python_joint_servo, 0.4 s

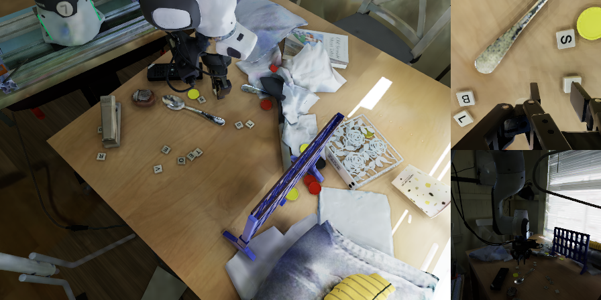R joints -10 25 32 -139 -38 159 -19, 423 223 46, 2 2 -100, -96 27 -1, 37. Camera 844 -68 676, -37 28 -89, 58 81 2
arm.servo_j([-0.182, 0.441, 0.558, -2.431, -0.670, 2.779, -0.326])
arm.gripper.move(0.037)

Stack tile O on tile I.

arm.servo_j([-0.353, 0.395, 0.596, -2.435, -0.568, 2.723, -0.474])
arm.gripper.move(0.036)
